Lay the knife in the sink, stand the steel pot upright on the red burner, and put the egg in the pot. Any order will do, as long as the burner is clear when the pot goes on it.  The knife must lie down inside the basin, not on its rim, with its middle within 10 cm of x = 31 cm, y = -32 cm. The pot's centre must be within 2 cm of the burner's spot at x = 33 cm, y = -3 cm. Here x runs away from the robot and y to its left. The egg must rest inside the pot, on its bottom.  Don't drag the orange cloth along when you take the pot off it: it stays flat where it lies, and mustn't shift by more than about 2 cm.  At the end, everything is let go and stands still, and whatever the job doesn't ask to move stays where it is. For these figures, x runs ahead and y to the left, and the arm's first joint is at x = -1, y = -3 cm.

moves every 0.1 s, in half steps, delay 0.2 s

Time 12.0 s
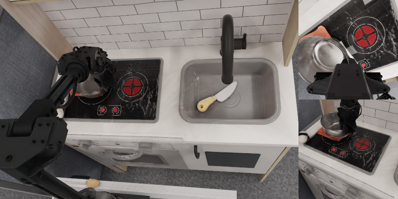C563 R435663334484599506420483557005

R502486505
R504486506
R503490503
R503494503
hold
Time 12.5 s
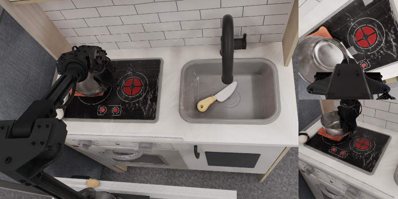C563 R435662334484598507420483557005

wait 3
R518500495
R535498494
R562498488
R583500484
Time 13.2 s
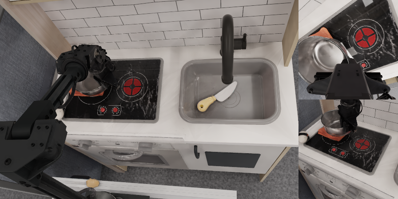C563 R437661335485598508419483556005

R592508483
R591520481497506501496
R567536486497506501495
R542552488497506503495
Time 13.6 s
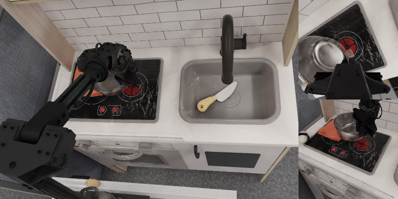C563 R452660333486599510418483554005

R521550492496504505496
R508542491496504505495
R502526494498502504529
R501518494497502503529
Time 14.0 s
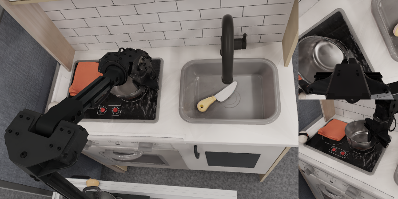C563 R460666332487599511419483556005

R500514496497502503521
R498514495498502504505
R498514495
R500514496
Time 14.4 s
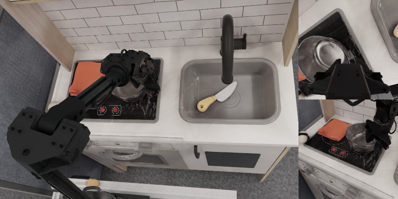C563 R460667332486598511419483556033

R500510496
R499506497
hold
hold
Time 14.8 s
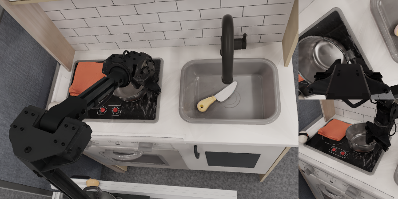C563 R460668332485598510420482557033

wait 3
R502478496
R501456494
R477440492501488498522
R457430492504478495522
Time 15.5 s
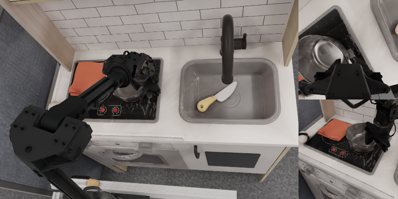C563 R460668331484598508420482557033

R427450492506454492512
R400472494505434489500
R391490490503426488500
R396496490503424488500
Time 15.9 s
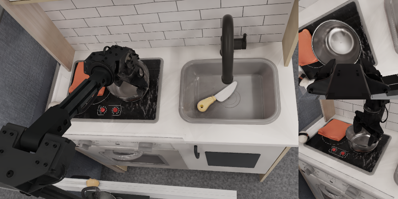C563 R451659329484599507410483540054

R402496490503424488500
R404496491504424491500
R404498489504424491500
R405496492505424489500
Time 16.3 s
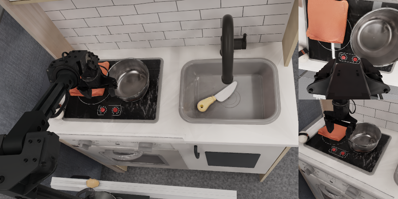C563 R432659327489599500401489490054

R400502489502424490500
R396506490502426490500
R394520489500432489500
R396528488500438489500
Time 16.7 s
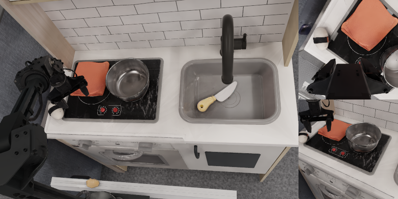C563 R415659325495600499418495443054

R422528488501462494500
R445526491502484496500
R472512499501494498500
R488502502
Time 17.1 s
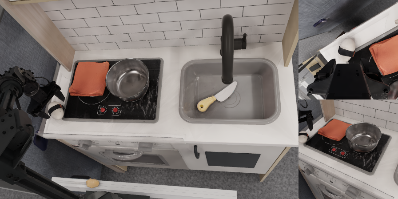C563 R397665322500600497442497419054

R497496503
R497496503
R495496502
R497496503
R497496501
hold
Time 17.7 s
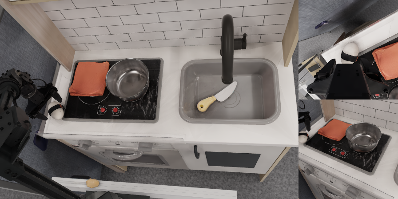C563 R396666322500600497442498418054

hold
hold
hold
R499526502
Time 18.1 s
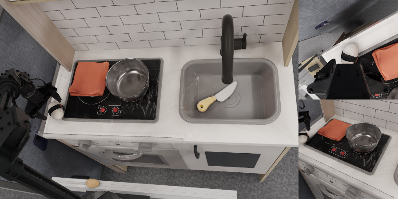C563 R396666323500600498443498418054

R498550504
R502556501
R501546498
R502526496499500497460
R502512494499500497460
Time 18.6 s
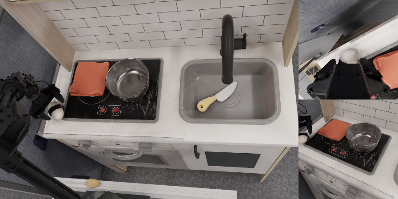C563 R395672325499600499443499418054

R502504494500500500460
R504504495498500499468
R503504497498500499468
R502504494498500499468
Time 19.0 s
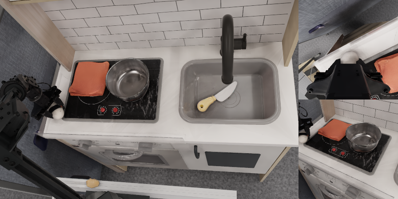C563 R395674325500600500443500418033

R502472494
R501440498
R499428502
R497424507505500504490
R494450508507500505490
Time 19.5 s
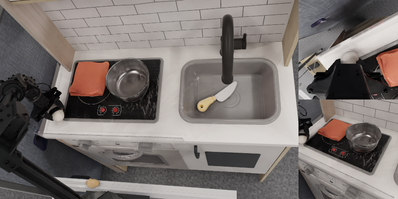C563 R396671322503600495443497418033

R495476507505500504490
R498488506
R498490504
R498490504
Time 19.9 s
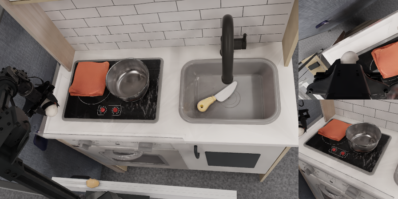C563 R396664323502600496443498418033

R498490504
R498490504
R499494502
hold
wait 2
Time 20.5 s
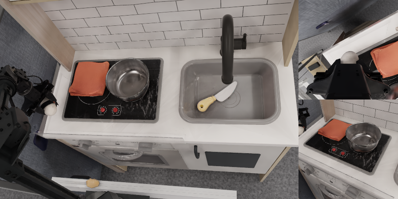C563 R396663323502600497443498418033

R519488506
R539478510
R571470522
R601468529
R623480534502508501490
R634494534500508500490
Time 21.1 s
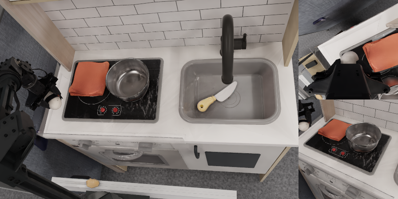C563 R403658326501600498446499416033

R636502533498508499490
R637502531498508499490
R631508529497508501490
R624514530497510501490
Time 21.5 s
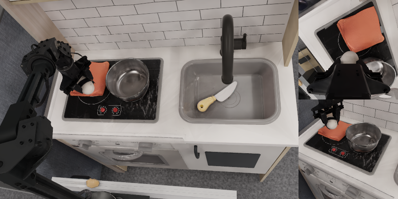C563 R431655333501600498447499416033

R590548519497508501490
R559578510496506500490
R528584501496504500490
R509580495495502502490
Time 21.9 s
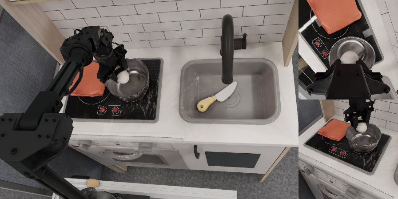C563 R448658339501600501444501417033

R502560490493500501490
R501544492493500501490
R502528494497502501517
R501522494497502501517
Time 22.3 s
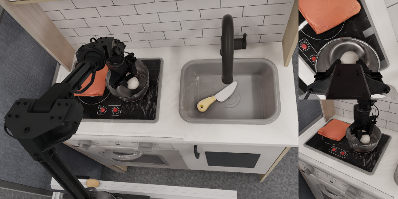C563 R450669340501600500444501417032

R501516494496500500514
R501514494
R501512494
R501512494
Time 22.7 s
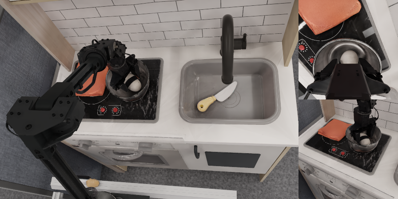C563 R450670340501600501444501417048

R502510496
R500506496
hold
hold
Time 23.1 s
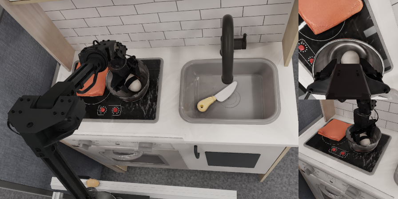C563 R450672339501600499444500417048

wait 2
R500478500
R500456500
R497426497
R493402495
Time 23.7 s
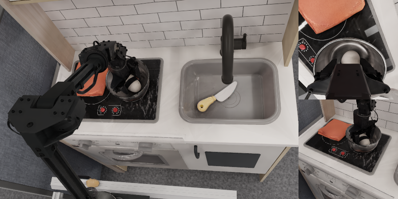C563 R450672338500600496444497417048

R477408477509500500500
R459430454508500501500
R459452454
R463470464
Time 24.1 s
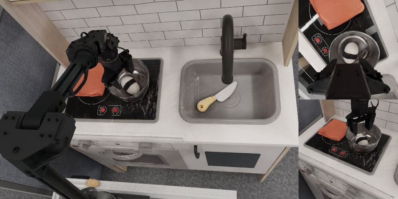C563 R448657334500600497443498418048

R477482482
R488488493
R492492499
R492492499
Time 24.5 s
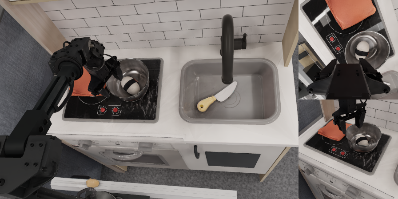C563 R444653328501600498443499418048

R493492497
R492492499
R494496498
R498496499
hold
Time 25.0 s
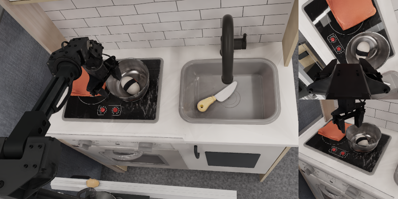C563 R443653328500600498443499418048

hold
hold
hold
hold
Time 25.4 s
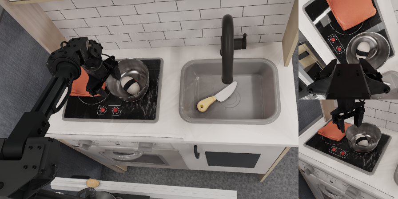C563 R443652328500600498443499418048

hold
hold
hold
hold
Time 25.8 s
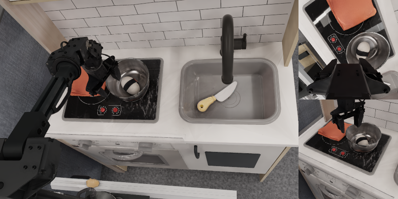C563 R443652328500600498443499418048

hold
hold
hold
hold
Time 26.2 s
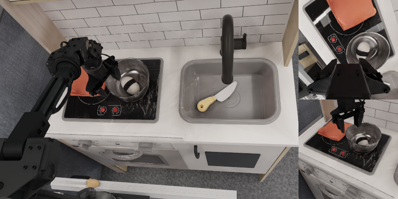C563 R443652328500600499443499418048

done
